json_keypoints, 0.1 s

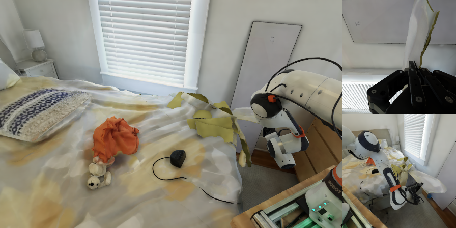R 548 -341 22, 89 -45 11, 13 1 -99, 5. Camera -68 646 712, 75 -35 -56, -40 -91 4
{"arm": {"points": [441.9, -287.5, 8.4, 546.8, -341.1, 34.6, 550.2, -340.8, 9.6]}}

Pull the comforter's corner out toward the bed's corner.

{"arm": {"points": [452.8, -280.1, -23.9, 557.1, -337.4, -5.8, 560.2, -334.4, -25.3]}}
